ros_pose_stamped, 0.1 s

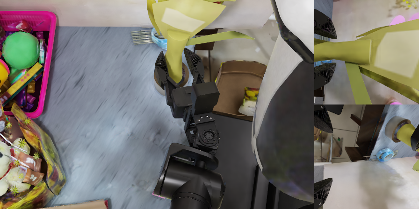R 23 -292 103, 69 -38 -62, 10 -80 59, 92. L 263 -196 142, 43 -89 -14, -90 -42 -11, 52. Camera 203 253 967, 8 -35 -93, -98 -22 0
right_pose: {position: {x: 0.0232, y: -0.2921, z: 0.1032}, orientation: {x: 0.886, y: 0.160, z: 0.339, w: 0.274}}
right_gripper: {position: 0.0924}
left_pose: {position: {x: 0.2628, y: -0.1957, z: 0.1416}, orientation: {x: 0.617, y: -0.436, z: 0.575, w: 0.315}}
left_gripper: {position: 0.0516}

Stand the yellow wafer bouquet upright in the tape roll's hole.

right_pose: {position: {x: 0.0232, y: -0.2921, z: 0.1032}, orientation: {x: 0.885, y: 0.161, z: 0.339, w: 0.274}}
left_pose: {position: {x: 0.2612, y: -0.1979, z: 0.1348}, orientation: {x: 0.616, y: -0.438, z: 0.573, w: 0.316}}
left_gripper: {position: 0.0457}
